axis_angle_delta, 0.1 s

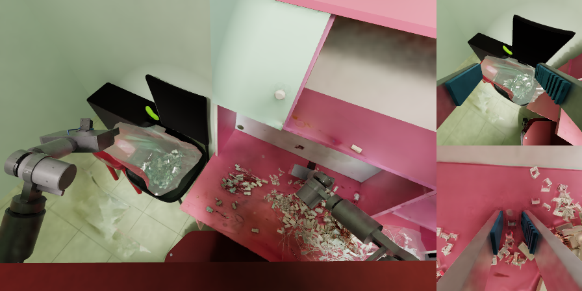R 437 -379 16, 45 -21 -87, -42 -91 1, 25. L 468 373 291, 74 0 -67, 1 -100 1, 74. Base. Camera 60 -1 845, 54 -1 -84, -1 -100 0

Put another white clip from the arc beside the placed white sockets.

right position: 0.2 0.1 0.0; rotation: 0.39 0.91 0.17 0.3; gripper: 0.4
left position: 0.0 0.0 0.0; rotation: 0.62 -0.58 0.53 0.1
